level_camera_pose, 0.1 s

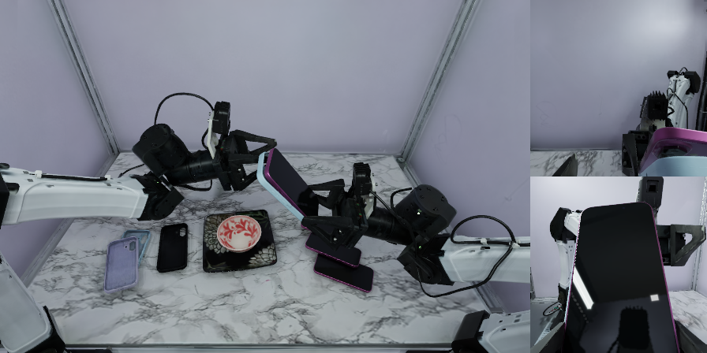R 84 357 350, -97 -23 10, 10 2 100, 75. L 11 289 415, 97 -26 -2, -3 -3 -100, 60. Camera 652, 1 64 77, 100 -2 0
R521589337403477510510502600075 L503572354597474498497497400060

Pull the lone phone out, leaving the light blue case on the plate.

R521589337403477510510502600055 L502571354596473498497498400060
